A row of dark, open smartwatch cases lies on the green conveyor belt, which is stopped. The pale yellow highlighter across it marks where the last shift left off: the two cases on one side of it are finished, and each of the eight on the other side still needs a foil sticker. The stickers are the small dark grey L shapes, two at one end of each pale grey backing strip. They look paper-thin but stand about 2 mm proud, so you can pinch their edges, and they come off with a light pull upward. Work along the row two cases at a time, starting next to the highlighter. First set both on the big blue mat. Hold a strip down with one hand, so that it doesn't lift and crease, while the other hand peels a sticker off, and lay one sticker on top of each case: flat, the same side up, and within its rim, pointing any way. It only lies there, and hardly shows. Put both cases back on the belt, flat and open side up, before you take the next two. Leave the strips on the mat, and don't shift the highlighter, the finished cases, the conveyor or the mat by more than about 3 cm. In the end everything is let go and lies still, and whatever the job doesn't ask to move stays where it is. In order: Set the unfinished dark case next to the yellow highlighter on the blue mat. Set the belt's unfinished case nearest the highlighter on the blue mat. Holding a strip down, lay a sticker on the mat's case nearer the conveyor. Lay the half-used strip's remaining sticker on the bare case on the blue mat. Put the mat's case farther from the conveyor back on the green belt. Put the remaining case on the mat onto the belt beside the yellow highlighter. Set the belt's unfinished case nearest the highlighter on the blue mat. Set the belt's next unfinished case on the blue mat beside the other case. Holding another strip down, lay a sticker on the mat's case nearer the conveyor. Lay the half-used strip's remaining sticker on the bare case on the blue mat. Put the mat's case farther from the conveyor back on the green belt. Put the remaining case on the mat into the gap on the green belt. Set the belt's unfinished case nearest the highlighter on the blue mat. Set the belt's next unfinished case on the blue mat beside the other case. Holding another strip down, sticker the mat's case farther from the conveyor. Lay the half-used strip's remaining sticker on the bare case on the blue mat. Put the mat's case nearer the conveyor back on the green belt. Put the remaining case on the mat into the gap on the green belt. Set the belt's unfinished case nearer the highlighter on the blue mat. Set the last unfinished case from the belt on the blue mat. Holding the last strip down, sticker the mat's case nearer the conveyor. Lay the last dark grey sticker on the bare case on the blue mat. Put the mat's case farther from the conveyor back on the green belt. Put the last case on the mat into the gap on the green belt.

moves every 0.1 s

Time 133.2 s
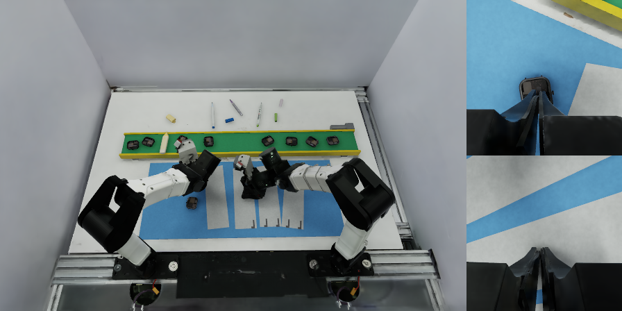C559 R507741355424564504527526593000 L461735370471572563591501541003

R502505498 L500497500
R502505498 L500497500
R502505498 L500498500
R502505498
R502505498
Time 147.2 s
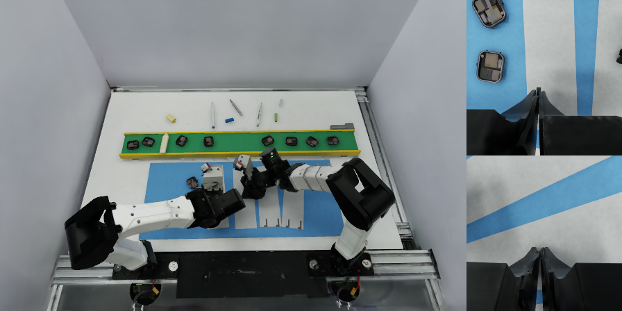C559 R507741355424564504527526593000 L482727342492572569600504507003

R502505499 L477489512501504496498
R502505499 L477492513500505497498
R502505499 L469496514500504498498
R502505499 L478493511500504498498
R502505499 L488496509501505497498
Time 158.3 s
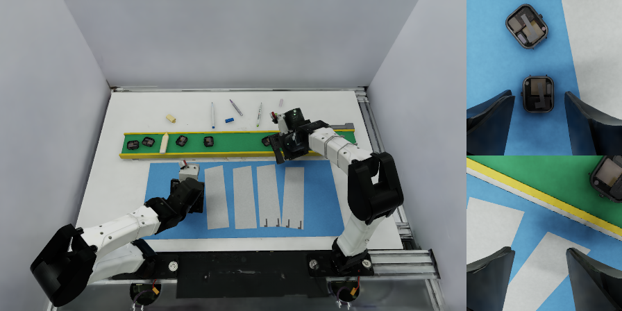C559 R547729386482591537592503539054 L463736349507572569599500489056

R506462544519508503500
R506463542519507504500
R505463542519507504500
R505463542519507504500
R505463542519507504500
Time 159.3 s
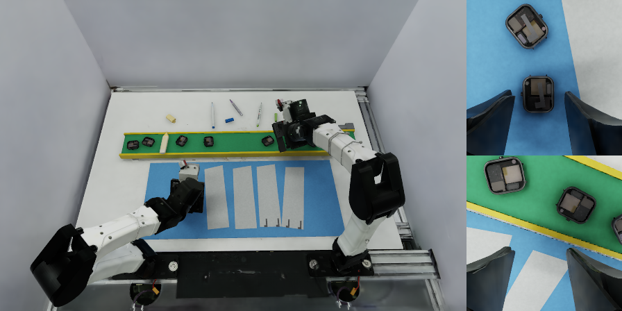C559 R549721396483585550595500532054 L463736349507572569599500489056

R497492505504499501500
R498497502
hold
R499502499
R500502499
R500502499
R500502499
R500502499
R500502499
R500502498
R500502498
R500503498 L500501500
R500502498 L500502500
R500503498 L499506500
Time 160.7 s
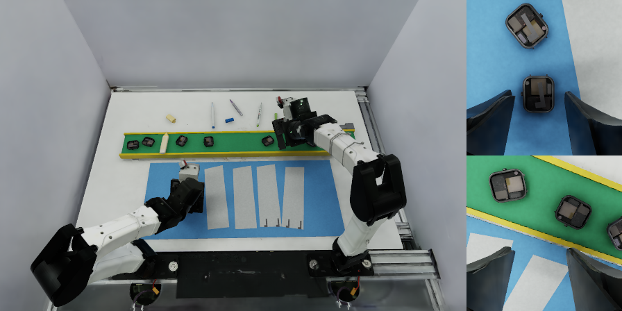C559 R548719398482583553595500532054 L463736349507572569599501489056

R501502499 L499508500
R501502499 L500510501
R501502499 L501509502501499499500
R500502498 L502508503
R500502499 L503507504502499498500
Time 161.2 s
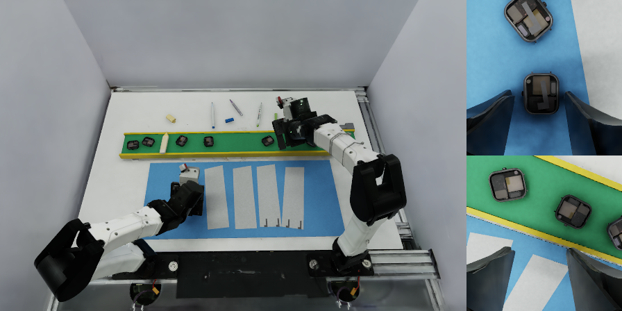C559 R549719398482583553595500533054 L462741348506573568599502489056

R500502499 L503505504503499498500
L503503504503499498500
L503501504503499498500
L503501504503499498500
L503501504502499498494
L503501504502499498494
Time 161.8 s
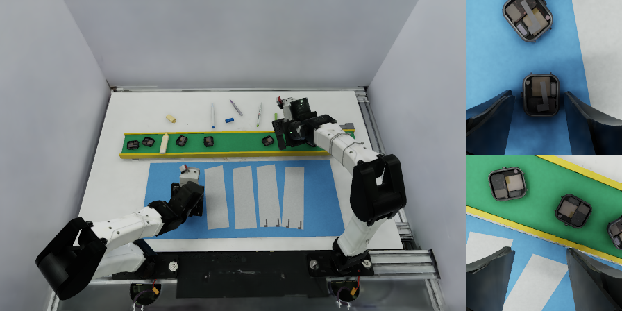C559 R549720398482583553595500533054 L462742348506573568599502489053

L503501504502499498489
L501501502502499499489
L500501502501499499489
L499501501501499500489
L498501500500499500489
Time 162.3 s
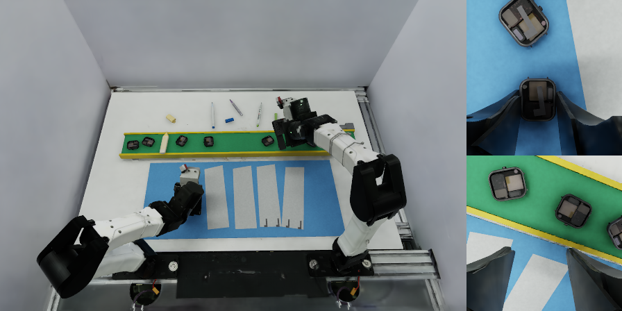C559 R549720398482583553595500533054 L463742349507572569599500490038

L498501499500500501489
L499501499500500501489
L498501499500500501494
L499501499500500500494
L498497499500500501494
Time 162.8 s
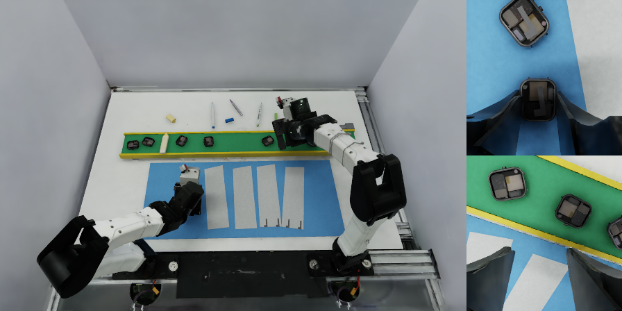C559 R549720398482583553595500533054 L463742349507571570599500490036

L498494499500500501504
L499480500
L499466500
L508451509
L518440519
L524450526
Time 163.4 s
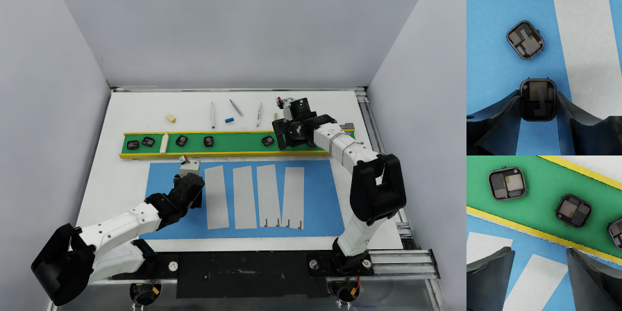C559 R549720398482583552595500533054 L465731352507570571600500491036

L524465527
L524477527496501502500
L516484518497501501500
L521484522
L526486525500503499500
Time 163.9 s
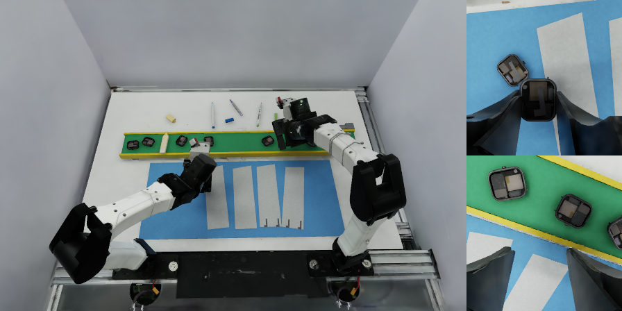C559 R549720398482583552595500533054 L472724362504572570600501493036

L533488533500503499500
L537487538501503498500
L537485539502503497500
L538483540503503496500
L540482541503504496500
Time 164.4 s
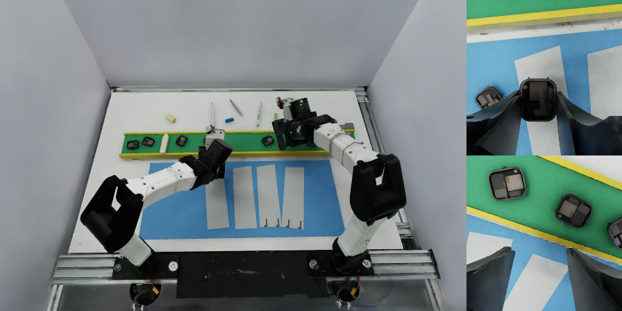C559 R549720398482583552595500533054 L482725374502574568600504493036

L540483541503504496500
L540484541502504496500
L539485540502504496500
L538485538501504497500
L536487535500504498500
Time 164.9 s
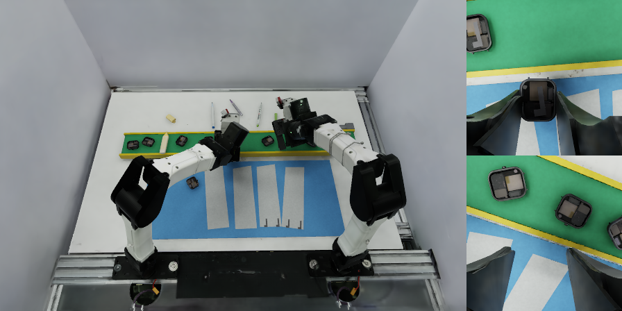C559 R549720398482583552595500533054 L496724392503571570600502494036

L536488534499505498500
L535489533499505499500
L533490532498505499500
L532494530498504499500
L530498527498504500500
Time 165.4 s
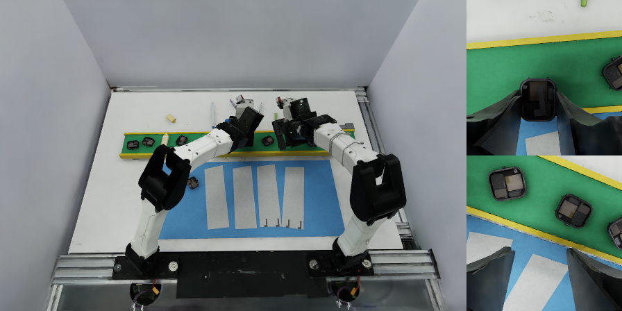C559 R549720398482583552595500533054 L508724407504570571600501494036

L523498518498504500500
L515505510497505500500
L510507503498505500500
L509506502498505499500
L510501503499504498500
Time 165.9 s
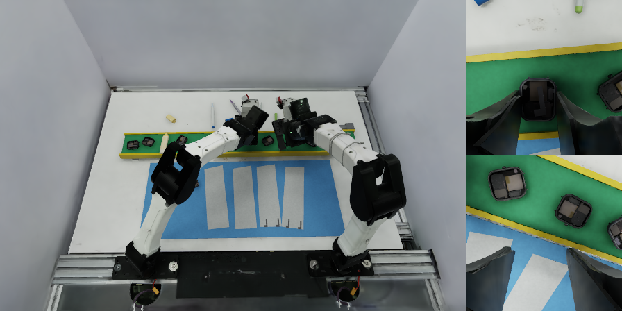C559 R549720398482583552595500533054 L511730410502572569600503493036

L510501503500504497500
L510499503501504497500
L511498503501504496500
L509501502501504497500
L508505500500504498500
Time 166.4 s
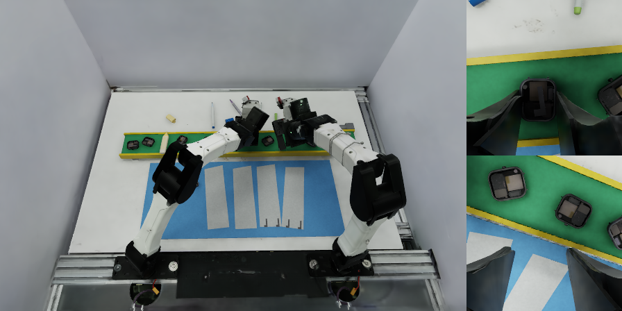C559 R549720398482583552595500533054 L511733411503572570600502493036

L507505500499504498500
L507504500499504498500
L507504500499504498500
L507504500499504498500
L507504499499504498500
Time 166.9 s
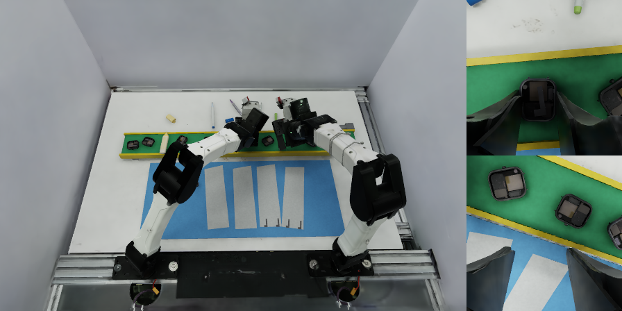C559 R549720398482583552595500533054 L512733411503571570600502493036

L507504499499504498500
L506504499499504498500
L506504498498504499500
L506504498498504499500
L505504498498504499500
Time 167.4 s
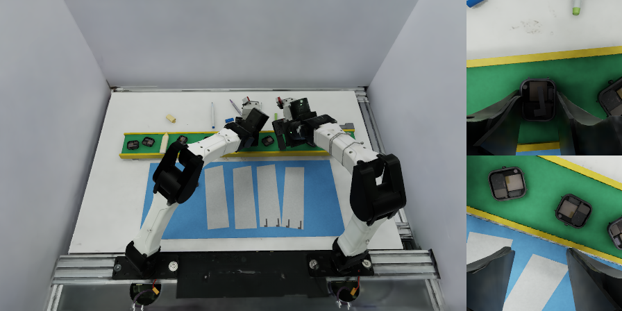C559 R549720398482583552595500533054 L512733411504571570600502493036

L505504498498503499500
L504503498499502499500
L504503498
L503503498
L503503498
L503503498
L503503498
L503503498
L503503498
L503503498
L503503498
L502501499499501499490
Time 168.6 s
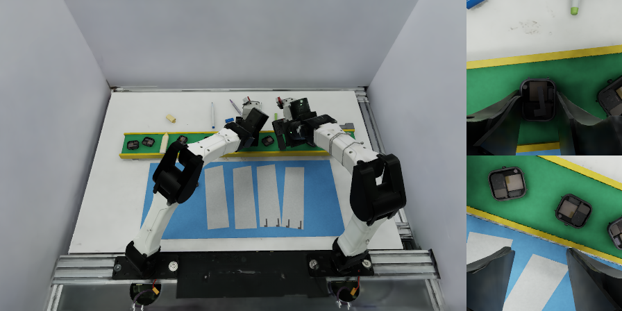C559 R549720398482583552595500533054 L512733412505571570600502491036

L500499500
L500500500499501499519
L500500500499501499519
L500500500499500499517
hold
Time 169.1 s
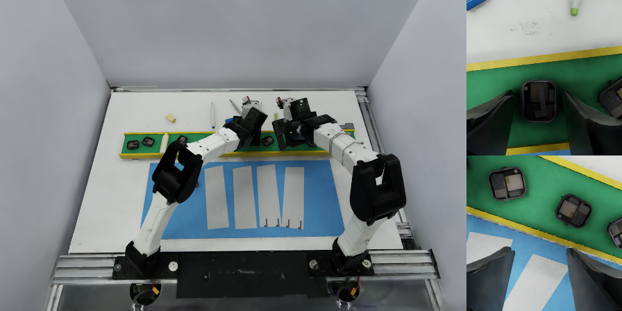C559 R549720398482583552595500533054 L512733412506571570600501490053

L501500498
L501500498
L501500498
L501494498
L501488498
L501467498
L501446498
L494434494500497500500
L487431491501494500500
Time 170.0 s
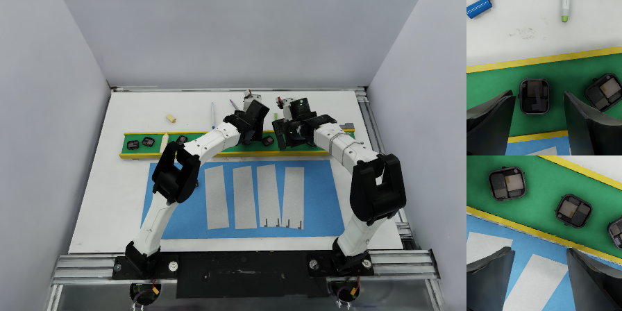C559 R549720398482583552595500533054 L513726412507573568599500489054

L472447478501490501500
L461453471502486500500
L458453470505484499500
L455458472506482499500
L456465474507481499500
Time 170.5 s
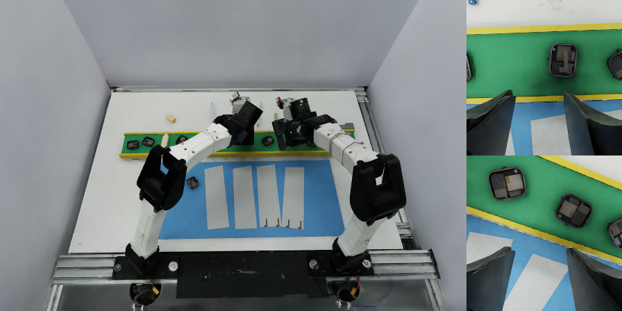C559 R549720398482583552595500533054 L503720401499576565600501500054

L454474473507480500500
L463476481507484501500
L464474483508484500500
L463473483509483500500
L456476476508481500500
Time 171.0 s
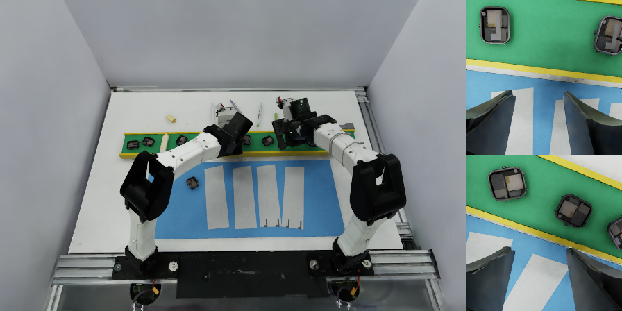C559 R549720398482583552595500533054 L492722392489577563599503514054

L464473484509484500500
L463473483509483500500
L460476481508482501500
L452481474507481502500
L459480480507484502500
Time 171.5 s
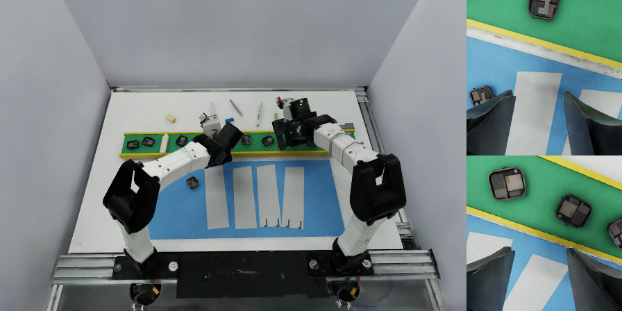C559 R549720398482583552595500533054 L480722381479576562595501530054

L459483481507484502500
L458487481507483502500
L453494475506482503500
L459491481506484504500
L465496485507486503500
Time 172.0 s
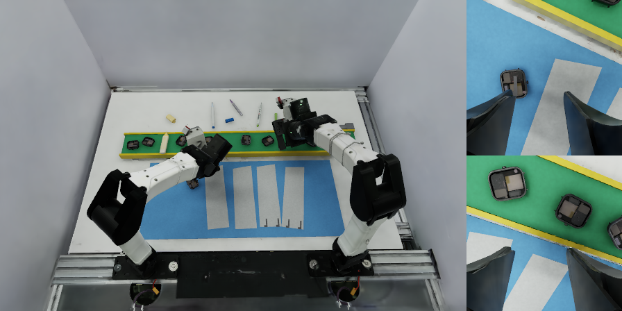C559 R549720398482583552595500533054 L470725373471576558590502543054

L470501490507487503500
L470507489507488504500
L476502495508490503500
L483497502510492502500
L488494507510494501500
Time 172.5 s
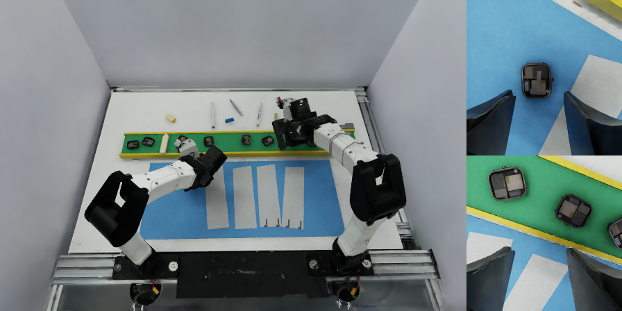C559 R549720398482583552595500533054 L463733367465577554586505550054

L490493509510495501500
L490493509509496502500
L490493508508496503500
L490494507507496503500
L490493506507496504500
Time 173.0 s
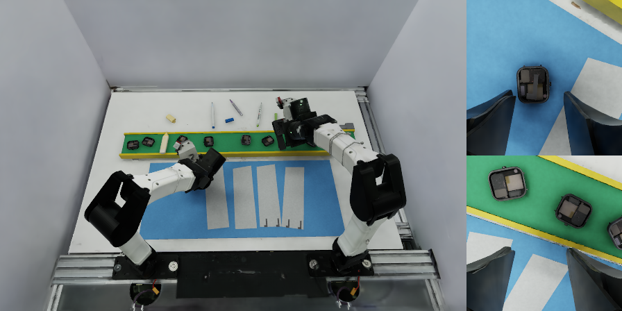C559 R549720398482583552595500533054 L463736367466576556586500551054

L489496505506496504500
L489497505506496505500
L489495505505496505500
L489493505505496505500
L489490505506496505500
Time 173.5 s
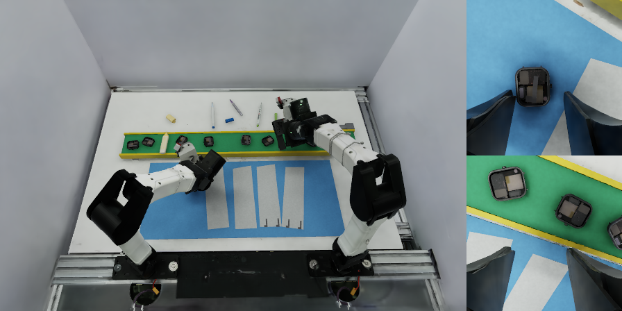C559 R549720398482583552595500533054 L463738367466576556586500551054

L489489505506496505500
L489489504505496505500
L489489504505496505500
L490490503505497504500
L491491502503498504500
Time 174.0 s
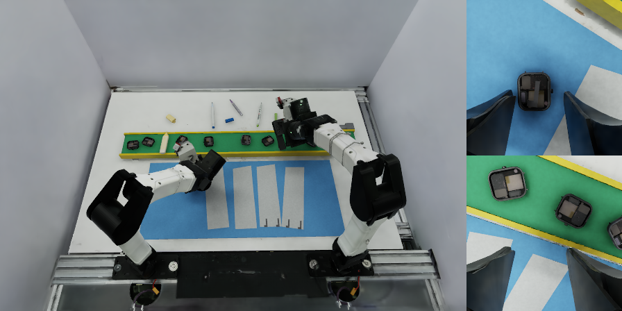C559 R549720398482583552595500533054 L462737369463573558585500553054

L494492501502499503500
L496494500
L498495500
L500496500
L501498500
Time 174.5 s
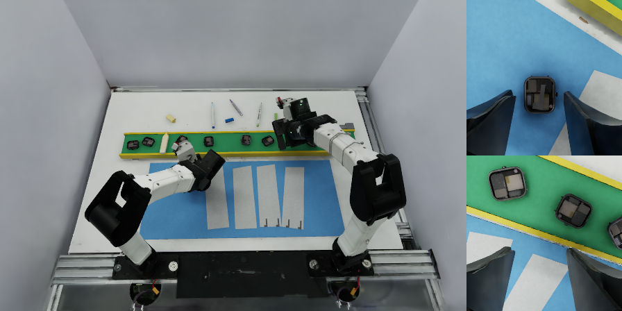C559 R549720398482583552595500533054 L460736369461571559584501554054

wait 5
L501502500
L501503500
L501507500
L501511500
L501514500
L501518500
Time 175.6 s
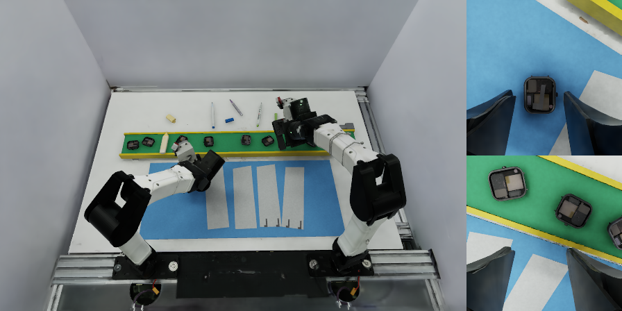C559 R549720398482583552595500533054 L460736369461571559584501554054

L501520500
L501521500
L502517500
L502514501
L502511501
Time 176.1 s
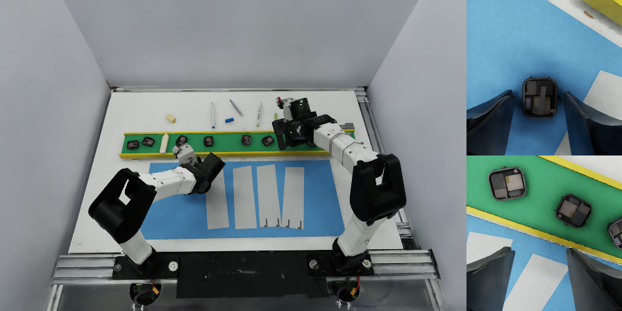C559 R549720398482583552595500533054 L460740368461571559584502554054

L502510500
L501509500499500500494
L501509499499500500494
L500509499499500500489
L500509499499500500489
